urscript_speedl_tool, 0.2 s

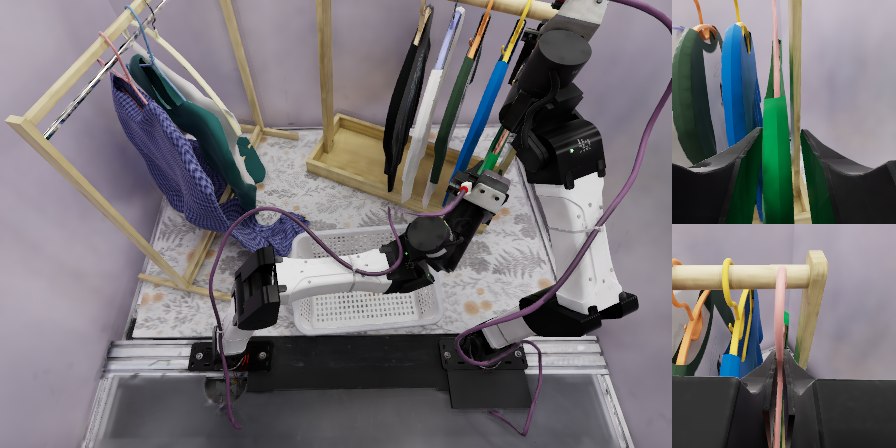R 332 374 541, 48 -7 87, 87 -2 -49, 4. L 258 513 416, 51 -37 78, 84 3 -54, 32. Camera 943, -2 86 52, 100 2 0

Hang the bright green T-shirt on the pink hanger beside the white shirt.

speedl(in_tool([0.000, 0.000, 0.000, 0.00, 0.00, 0.00]), a=5) # right
rq_move(255) # right
speedl(in_tool([0.000, 0.000, 0.000, -0.01, 0.01, 0.00]), a=5) # left
rq_move(255) # left
